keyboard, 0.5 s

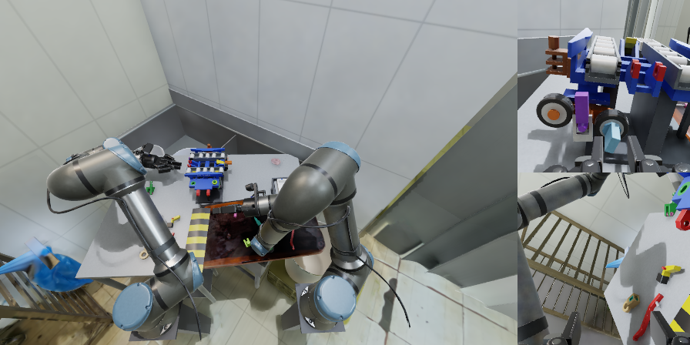R -154 741 405, -98 20 -2, 16 85 50, 63. L -415 837 726, 97 25 1, 5 -14 -99, 24. Camera 951, 2 77 63, 100 -2 0

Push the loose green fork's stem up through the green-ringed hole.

R> x1 L> a14 r3 s5 k3 e1 j2
